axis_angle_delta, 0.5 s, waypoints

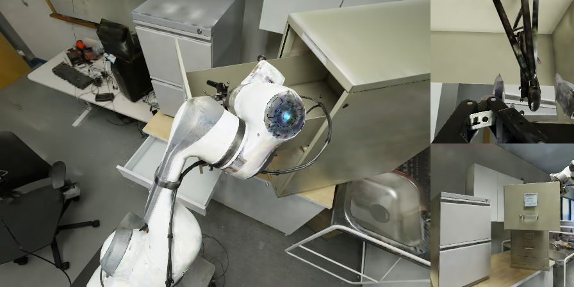R 540 -144 672, 60 54 -59, -68 73 -2, 57. Camera 102 -346 1116, 49 28 -82, 50 -87 0

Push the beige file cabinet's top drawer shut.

position: -11.1 -7.2 0.8; rotation: 0.21 0.00 -0.98 16.0; gripper: 5.7
